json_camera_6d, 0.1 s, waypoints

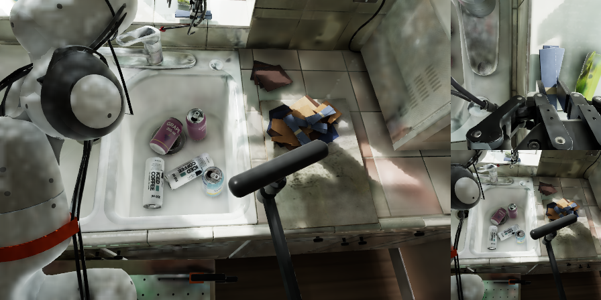R -92 -403 872, -21 25 94, -6 -97 25, 21. Camera 740, 11 -42 -90
{"arm": {"position": [-0.092, -0.403, 0.872], "rotation": [-0.975, 0.007, -0.223, -0.064, -0.967, 0.246], "gripper": 0.021}}

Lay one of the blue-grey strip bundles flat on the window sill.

{"arm": {"position": [-0.090, -0.401, 0.882], "rotation": [-0.977, -0.008, -0.212, -0.047, -0.965, 0.257], "gripper": 0.000}}
